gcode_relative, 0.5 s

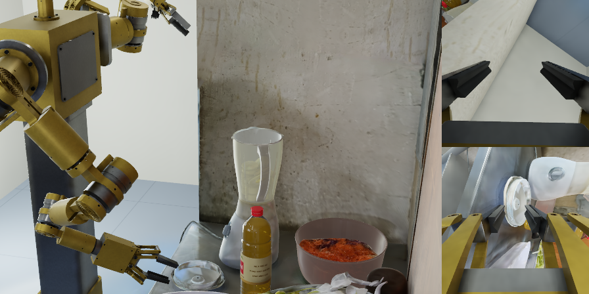R 319 -110 53, 73 46 -50, 43 27 87, 40. L 196 549 608, 76 -1 -65, -31 87 -38, 91. Camera 857 -1698 1060, -22 91 -35, 97 24 0

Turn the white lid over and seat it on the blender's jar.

T1 G91 G1 X-0.4 Y1.0 Z-3.2 A-0.1 B0.0 C0.5 S41.5
